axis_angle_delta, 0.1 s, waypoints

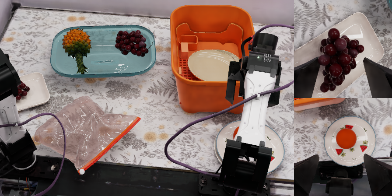R 169 -321 204, 53 -4 -85, -7 -100 0, 87. L 269 446 85, 73 -24 -64, -9 -96 26, 81. Camera -694 -139 1145, 66 8 -74, 12 -99 0

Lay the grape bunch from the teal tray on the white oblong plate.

right position: 0.0 0.0 0.0; rotation: -0.75 0.01 -0.66 0.5; gripper: 8.8
left position: -0.3 -0.6 -0.6; rotation: -0.64 0.74 -0.20 1.6
